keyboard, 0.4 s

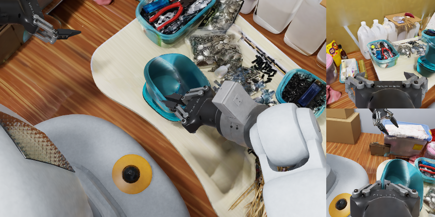R 4 771 303, -62 65 44, 54 -5 84, 7. L -200 760 505, 75 57 34, 40 1 -91, 101. Camera 930, 0 94 35, 100 0 0

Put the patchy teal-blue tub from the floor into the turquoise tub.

R> w1 x7 L> a4 f1 w2 q2
